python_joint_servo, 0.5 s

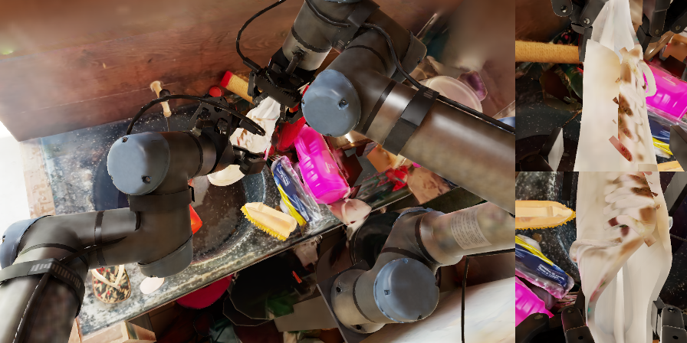R joints -62 -81 -108 -75 97 -98, 441 -178 267, 3 15 -99, 81 58 11, 52. L joints -104 -85 -131 -18 51 29, 397 -106 248, 29 -72 -63, -87 -48 15, 88. Camera 101 120 794, 36 -36 -86, -42 -89 20
right.servo_j([-1.076, -1.416, -1.888, -1.315, 1.696, -1.710])
right.gripper.move(0.052)
left.servo_j([-1.810, -1.485, -2.280, -0.321, 0.891, 0.513])
left.gripper.move(0.088)

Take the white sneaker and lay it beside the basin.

right.gripper.move(0.012)
left.servo_j([-1.815, -1.490, -2.282, -0.303, 0.893, 0.507])
left.gripper.move(0.029)
